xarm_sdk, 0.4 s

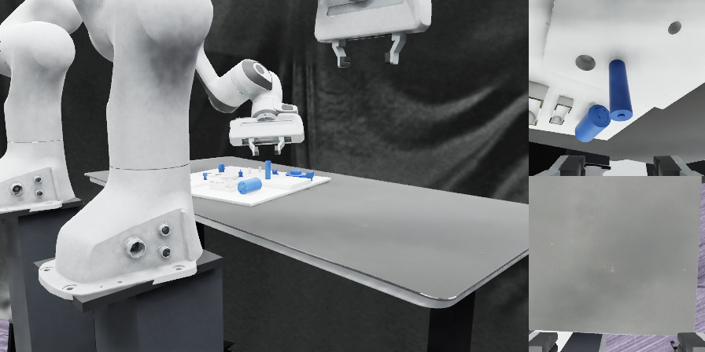R 335 -386 300, 0 0 -100, 0 -100 0, 78. L 484 5 100, -54 -53 -66, 66 -75 6, 44. Camera -312 -802 235, 69 70 -18, 72 -70 0
right.set_servo_cartesian([335.4, -385.6, 299.8, 179.8, -0.2, 0.3])
right.set_gripper_position(848)
left.set_servo_cartesian([484.3, 4.7, 100.4, 175.0, 48.7, 37.8])
left.set_gripper_position(475)

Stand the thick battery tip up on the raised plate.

right.set_servo_cartesian([335.2, -385.6, 299.9, 179.8, -0.2, 0.3])
left.set_servo_cartesian([461.4, -0.6, 96.6, 176.3, 28.7, 31.4])
left.set_gripper_position(485)
